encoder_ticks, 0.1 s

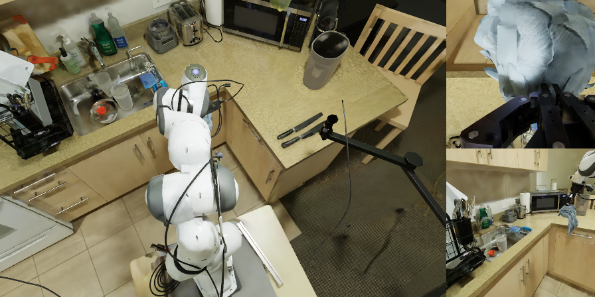R joints 4 1 -22 -123 13 142 -32, 595 -161 277, 33 3 -94, -12 99 -1, 6. Camera -143 -4 1306, 42 -18 -89, -39 -92 0
2097,2063,1802,644,2199,3658,1682,6

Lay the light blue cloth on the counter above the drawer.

2036,2097,1755,703,2264,3607,1541,0
